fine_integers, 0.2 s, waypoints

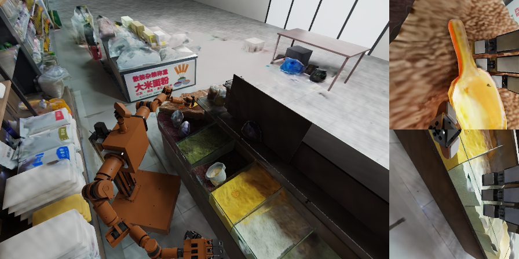R 684 -487 244, 9 28 -96, -78 61 11, 81, tips -132 -43 139, -182 -132 129, -161 -164 127, -137 -191 114. L 266 1080 93, 17 -26 -95, -86 44 -27, 59, tips -129 50 137, -177 143 114, -127 149 125, -97 170 117. Base. Head 51 38. Camera 667 -812 1517, -13 71 -69, 98 17 0
68388,-48690,24394,-12621,26311,3199,8089,-13226,-4315,13902,-18238,-13247,12894,-16122,-16408,12692,-13723,-19089,11395,26605,108004,9283,-15841,26509,-4904,5912,-12913,4956,13727,-17692,14317,11355,-12655,14932,12545,-9672,16957,11697,0,0,0,8821,6596

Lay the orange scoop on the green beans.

68383,-48681,24413,-12650,26310,3190,8039,-13261,-4329,13882,-18225,-13236,12889,-16048,-16350,12708,-13729,-19094,11394,26741,107945,9498,-15805,26510,-4982,5703,-12927,4970,13714,-17708,14331,11350,-12658,14934,12544,-9706,16992,11693,0,0,-4,8799,6608
